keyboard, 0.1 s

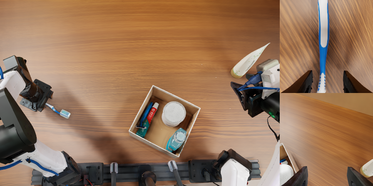R 276 600 230, -39 53 75, 88 -1 47, 45. L -358 867 252, -1 100 3, 41 -2 91, 39. Camera 890, 0 95 31, 100 0 0

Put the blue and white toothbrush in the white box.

L> f1
